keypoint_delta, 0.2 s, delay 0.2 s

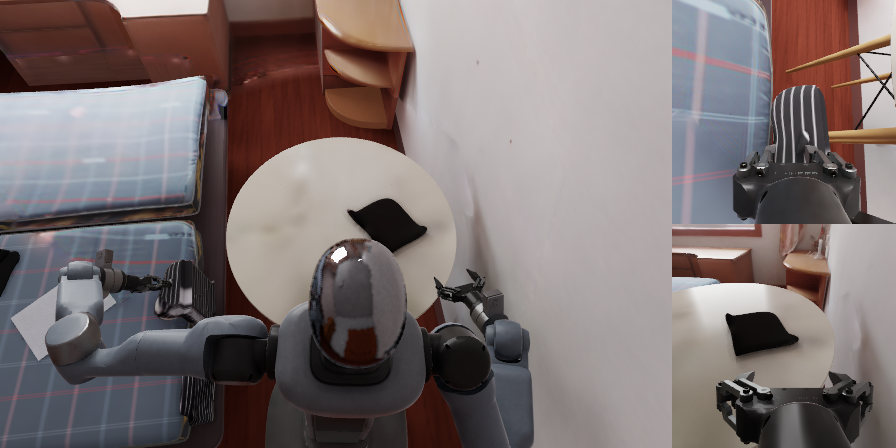R 367 1141 443, -21 57 80, 97 0 26, 103. L -553 1321 458, 48 85 21, 86 -50 8, 39. Camera 1622, 2 88 47, 100 -2 0

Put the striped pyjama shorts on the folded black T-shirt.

L500498501467519498534480504
